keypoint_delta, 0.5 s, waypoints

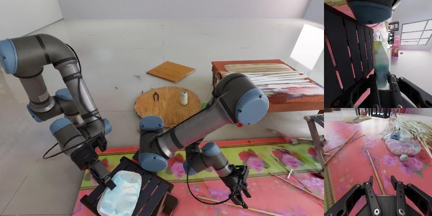R 393 843 400, 58 67 -46, -57 -7 -82, 59. L -173 576 319, 73 36 -58, 28 -93 -23, 32. Camera 908, 0 60 80, 100 0 0

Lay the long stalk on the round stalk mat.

R497533503485498481514501520 L507519512491529507509469493
